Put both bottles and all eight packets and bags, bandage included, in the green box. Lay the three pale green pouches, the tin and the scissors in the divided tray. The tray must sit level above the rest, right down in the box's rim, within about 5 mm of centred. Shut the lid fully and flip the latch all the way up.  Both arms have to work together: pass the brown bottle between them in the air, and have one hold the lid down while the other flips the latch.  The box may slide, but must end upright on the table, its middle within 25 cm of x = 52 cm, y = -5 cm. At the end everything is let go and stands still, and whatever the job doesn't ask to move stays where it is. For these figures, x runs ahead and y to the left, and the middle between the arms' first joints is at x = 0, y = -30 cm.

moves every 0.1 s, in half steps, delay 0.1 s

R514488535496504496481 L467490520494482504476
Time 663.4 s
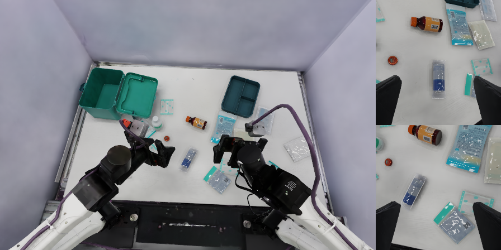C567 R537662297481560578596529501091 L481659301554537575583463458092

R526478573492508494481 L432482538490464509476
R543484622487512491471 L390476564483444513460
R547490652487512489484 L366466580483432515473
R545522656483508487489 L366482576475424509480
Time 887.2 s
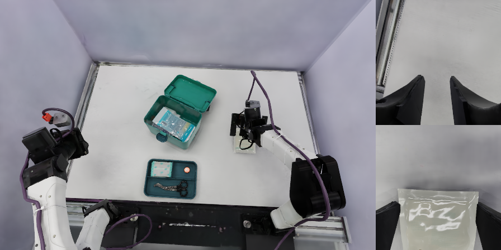C567 R569708332511584553599495488090 L401674305484572568597500523033

R490272499508498504490
R455310487504484504490
R423350478500470502490
R374408477502448502490
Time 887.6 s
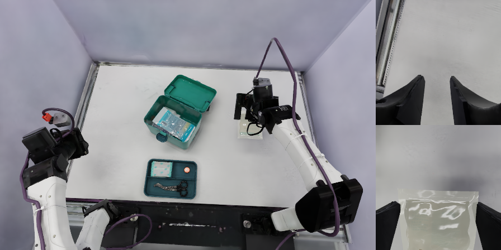C567 R563674337507580560600497492090 L401674305484572568597500523033

R343442485506432504490
R326472500510422505490
R320486510512420507490
R315478525519420509490
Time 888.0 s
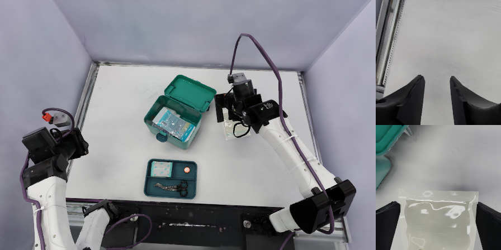C567 R542670335490580559598497521090 L401674305484572568597500523033

R310462535527418514490
R304450539531418518490
R302448537531416520490
R306450535529414520490
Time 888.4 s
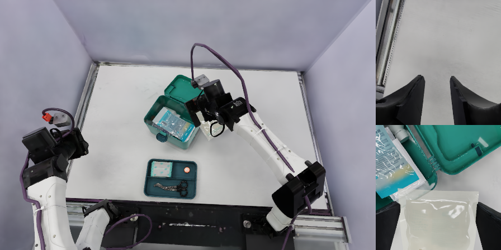C567 R515673337468578553584497555090 L401674305484572568597500523033

R307452531529410520490
R329460524525426519490
R351466515521442515490
R390476502513464511490
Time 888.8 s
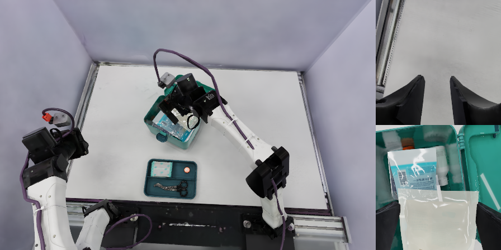C567 R487674343446571544559495580090 L401674305484572568597500523033

R416484497509476510490
R459508492498486502490
R487526491492490496490
R506534492488492493490
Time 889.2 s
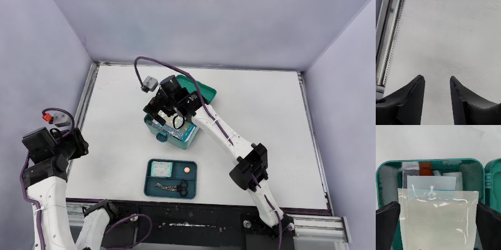C567 R475678343442571539551494586090 L401674305484572568597500523033

R513538489488492493490
R514526491490492495490
R514516493494494498490
R512510493496494500490
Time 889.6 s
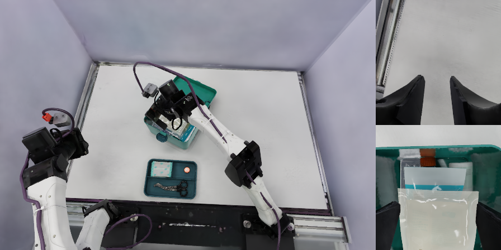C567 R477689341447578533550498587090 L401674305484572568597500523033

R512512493496494502490
R510506495498494502490
R506494502500494506490
R500482506504494508490
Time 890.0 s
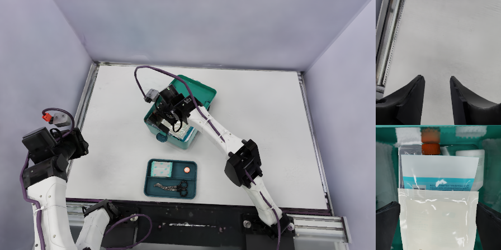C567 R479695339451582528550500587090 L401674305484572568597500523033

R500482508505494510490
R500478508505494510490
R500474508505494510490
R500470508505494510490
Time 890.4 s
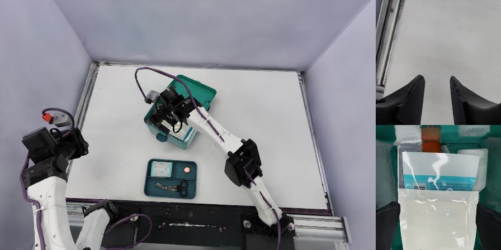C567 R479697339451583528549500587090 L401674305484572568597500523033

R500470508505494510490
R502470508505494510490
R502470508505496510490
R502470508504496508490
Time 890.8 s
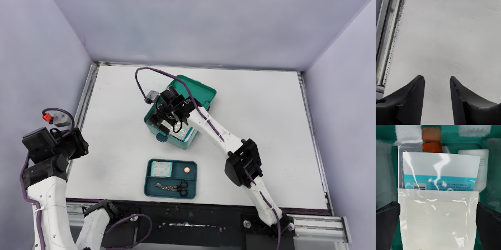C567 R479697339450582527549501587090 L401674305484572568597500523033

R502470508506498506490
R500472508506498504490
R498474504504500504490
R494476502
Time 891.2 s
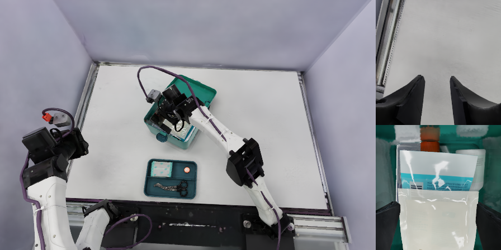C567 R480696339449582527547501588090 L401674305484572568597500523033

R494480500
R494484500
R494486500
R494488500
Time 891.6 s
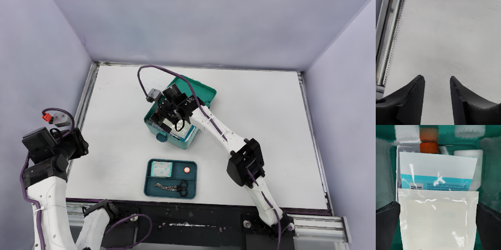C567 R480695340448581527547500588090 L401674305484572568597500523033

R494490500
R496490500
R498496498
hold
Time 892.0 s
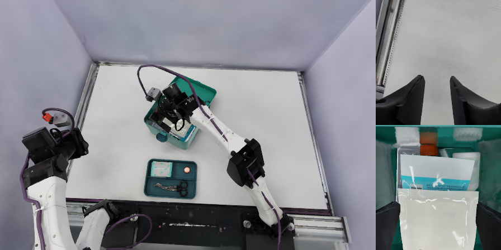C567 R480693340447580528547500588090 L401674305484572568597500523033

hold
hold
R502502498498500500514
hold
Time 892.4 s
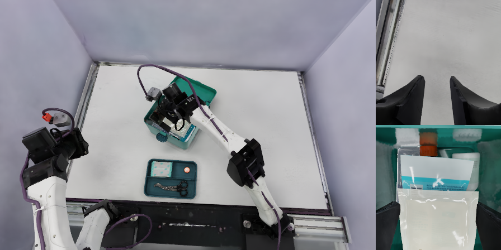C567 R480693340447580529548500588090 L401674305484572568597500523033

hold
hold
hold
hold
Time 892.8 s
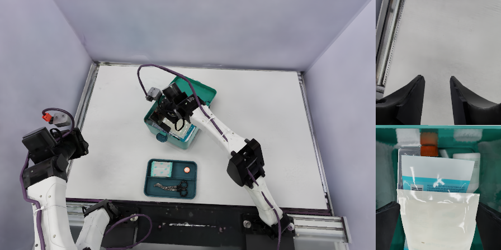C567 R480693340447580528547500588091 L401674305484572568597500523033

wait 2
R500514500
R500528500
R500540500
R500550500
R498542504
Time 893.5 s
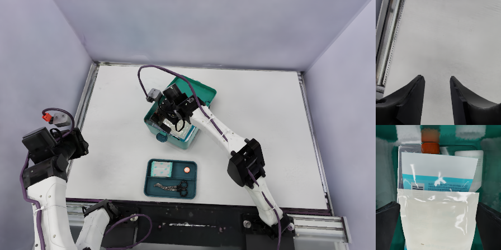C567 R480696339448581527547501588092 L401674305484572568597500523033

R496528506
R512510497
R525500489
R539488482
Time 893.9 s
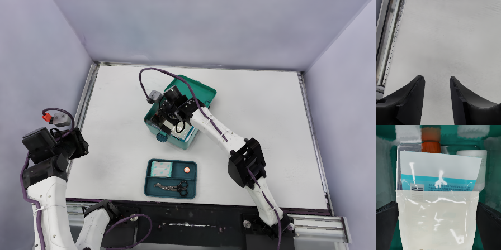C567 R481697338447581527547501588092 L401674305484572568597500523033

R545480483
R545474487
R545478487
R543472487
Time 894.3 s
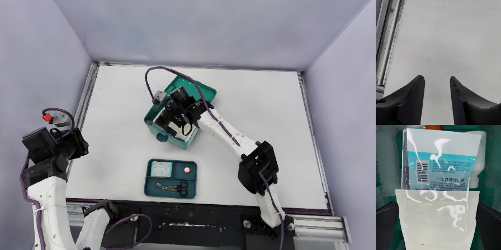C567 R486691334446579528548502588092 L401674305484572568597500523033

R543470487
R536470492500498494500
R527468488498498492500
R520468491498496494500
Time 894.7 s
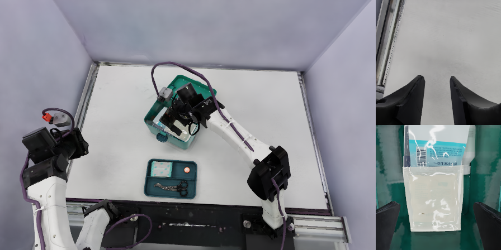C567 R491683333446579529549501587092 L401674305484572568597500523033

R514466495500496494500
R514472497
R514480497500498494500
R512486499
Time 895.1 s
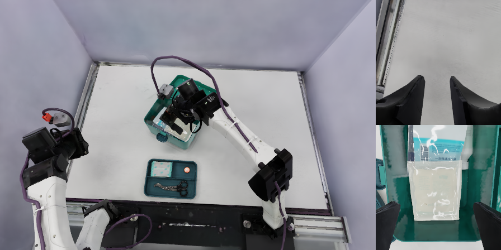C567 R492676332446579529548501588092 L401674305484572568597500523033

R512490501
R510496503
R508502504
R508508506
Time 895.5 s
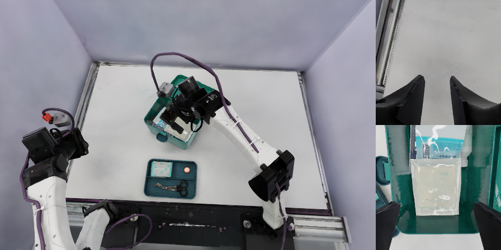C567 R493673331446579529548501588092 L401674305484572568597500523033

R506508506
R506506508
R504506508
R504506508
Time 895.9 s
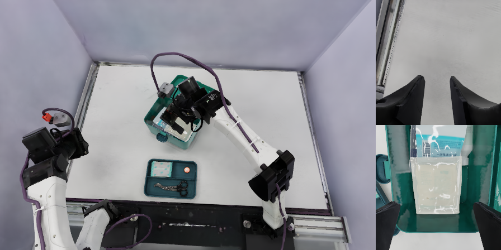C567 R493673331447580528548501588092 L401674305484572568597500523033

R502506508
R502506506
R502508504
R502510502
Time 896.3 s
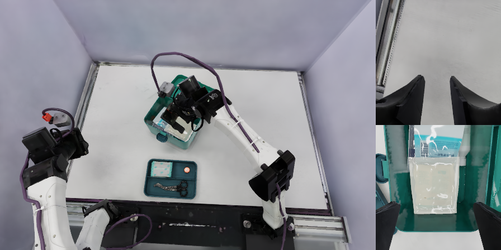C567 R494673332446579529547500588092 L401674305484572568597500523033

R500510502
R500510502
R500510502
R500510500
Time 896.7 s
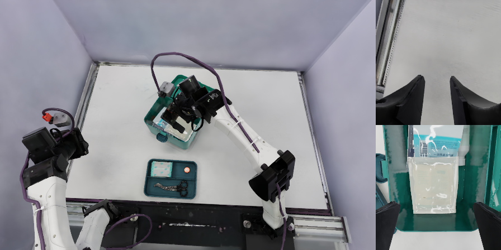C567 R494672332447579529547500588092 L401674305484572568597500523033

R500510500
R500510500
R498510500
R498510500
R498508500
R500506500
hold
